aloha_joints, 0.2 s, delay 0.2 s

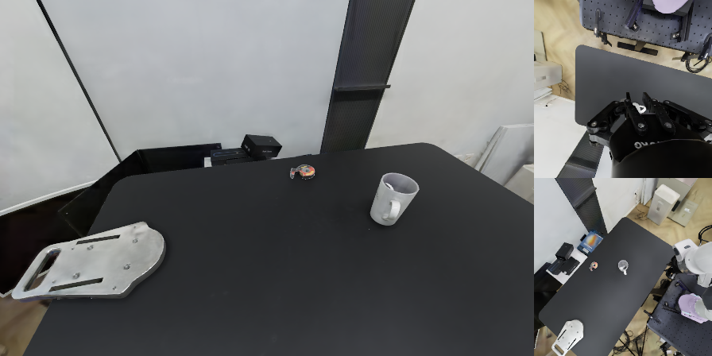R joints -1 -39 -5 -160 -9 124 -12, 335 -53 371, 3 -9 -100, -21 97 -10, 32. Camera 270 458 473, 76 -19 -63, -24 -97 1
[-0.023, -0.673, -0.080, -2.785, -0.162, 2.160, -0.216, 0.37]

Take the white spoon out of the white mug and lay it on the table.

[0.073, -0.385, -0.127, -2.654, -0.149, 2.313, -0.429, 0.38]
